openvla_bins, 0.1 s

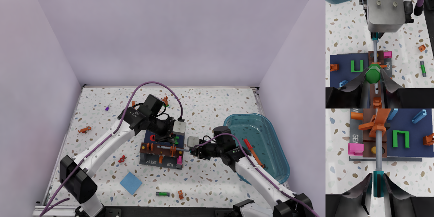R 136 195 913, -77 11 63, 14 -93 33, 17. L 46 127 827, 78 42 46, -17 85 -50, 18. Camera 996, -1 -56 -83

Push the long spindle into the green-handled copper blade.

127 128 128 128 128 128 0 128 128 128 128 128 128 0
